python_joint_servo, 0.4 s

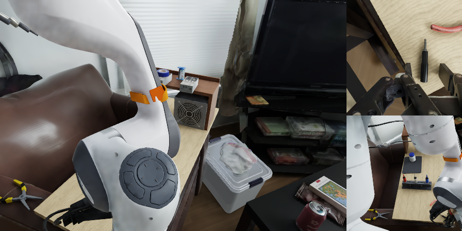R joints -13 29 -29 -150 78 151 4, 228 -247 237, 13 21 -97, 86 -51 0, 45. Camera 45 -392 744, 81 29 -52, 36 -93 4
arm.servo_j([-0.223, 0.513, -0.508, -2.625, 1.360, 2.636, 0.077])
arm.gripper.move(0.045)

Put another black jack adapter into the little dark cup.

arm.servo_j([-0.221, 0.511, -0.508, -2.626, 1.364, 2.638, 0.077])
arm.gripper.move(0.041)
